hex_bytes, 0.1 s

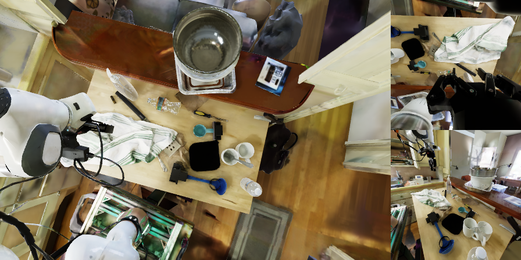R -345 644 85, 5 100 2, -97 4 22, 70. Camera 989, 0 99 12, 100 0 0

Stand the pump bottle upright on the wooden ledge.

73783887F7C96F17B3324
